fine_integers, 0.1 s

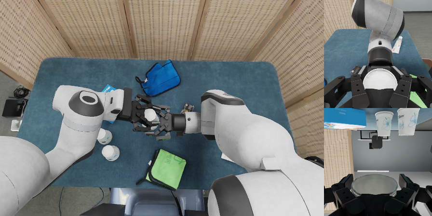R 453 61 174, -8 100 0, -100 -8 0, 85. L 459 21 245, 6 -87 -50, -100 -7 0, 46. Camera 251 -3 873, 36 1 -93, 8 -100 2
45268,6128,17373,-12674,11713,12615,8473,45940,2144,24528,16470,-15302,9566,4573

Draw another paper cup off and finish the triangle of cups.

45267,6124,17372,-12674,11711,12613,8465,45630,1896,25111,16516,-15296,9579,4600
